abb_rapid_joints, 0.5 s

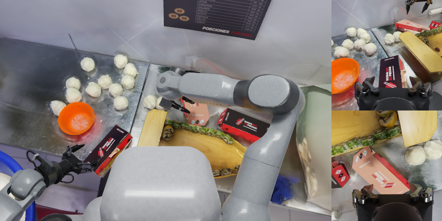R joints 53 70 -103 94 4 -12 -60, 565 -113 164, 36 -19 -91, 48 88 0, 88. L joints 148 -25 -85 -134 -53 17 12, 315 253 167, 61 -47 -64, -61 -79 0, 89. Camera -22 -46 1253, 43 1 -90, 0 -100 -1
T_ROB_R: MoveAbsJ [52.6,69.7,-103.5,94.2,3.6,-12.1,-59.9], vmax, fine, tool0;
T_ROB_R: g_MoveTo 88.5;
T_ROB_L: MoveAbsJ [148.5,-25.5,-84.7,-134.3,-52.6,17.3,12.3], vmax, fine, tool0;
T_ROB_L: g_MoveTo 88.9;

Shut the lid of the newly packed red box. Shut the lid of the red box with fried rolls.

Stop;
